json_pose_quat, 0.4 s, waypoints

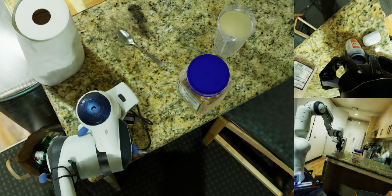R 557 91 71, 17 -2 -98, 9 100 -1, 52. Camera 294 -11 1252, 27 0 -96, 2 -100 0
{"arm": {"position": [0.557, 0.091, 0.071], "rotation": [0.088, 0.043, 0.995, -0.007], "gripper": 0.052}}

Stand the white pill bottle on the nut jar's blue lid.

{"arm": {"position": [0.558, 0.091, 0.129], "rotation": [0.084, 0.043, 0.996, -0.007], "gripper": 0.011}}
